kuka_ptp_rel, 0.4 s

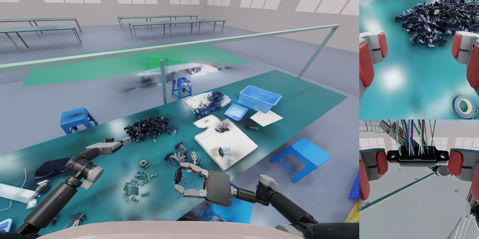R joints -84 93 -92 43 100 -77 -132, 327 -9 295, 24 97 4, -97 24 4, 86. L joints -89 -91 108 -89 23 42 -31, 622 420 203, 76 1 -65, 2 -100 1, 106. Torso joints 249. Base. Camera 80 -2 960, 71 -1 -70, 0 -100 2

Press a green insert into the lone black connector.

R: PTP_REL {A1 -0.03, A2 0.01, A3 0.20, A4 0.27, A5 -0.28, A6 -0.06, A7 0.02}
R: GRIP(81.4)
SET_base({forward 0.3, left -0.5, turn_left -2.22})
